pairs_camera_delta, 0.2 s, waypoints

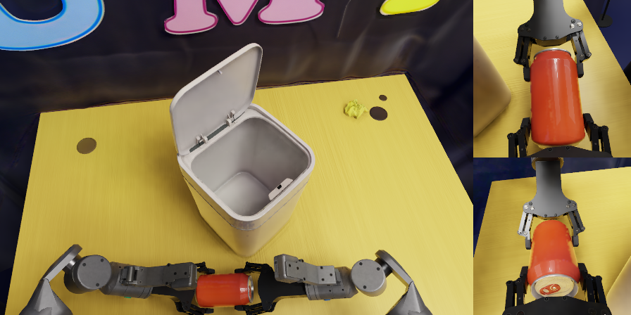R 9 274 732, -93 19 32, 0 -86 51, 64. L -59 284 750, 79 31 53, 0 86 -51, 72. Camera 891, 0 -51 -86

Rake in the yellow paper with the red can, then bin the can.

R: position x=+8 y=-1 z=-2 grip=-7 | L: position x=-10 y=-3 z=-6 rotation rx=+0.0 ry=+0.1 rz=+0.1 grip=+1
